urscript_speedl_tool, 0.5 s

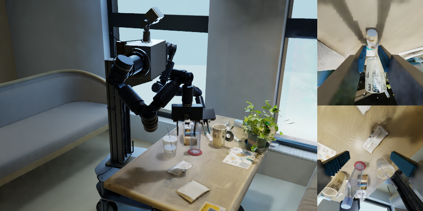R 146 689 1458, -1 100 0, -100 -1 0, 83. L 333 876 1873, 16 70 -70, 98 -1 21, 23. Base. Camera 899, 0 34 94, 100 0 0

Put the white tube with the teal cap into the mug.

speedl(in_tool([0.000, 0.000, 0.000, 0.00, 0.00, 0.00]), a=5) # right
rq_move(26) # right
speedl(in_tool([-0.106, -0.005, -0.112, 0.03, 0.02, 0.59]), a=5) # left
rq_move(204) # left
set_base([0.000, 0.000, 0.000])
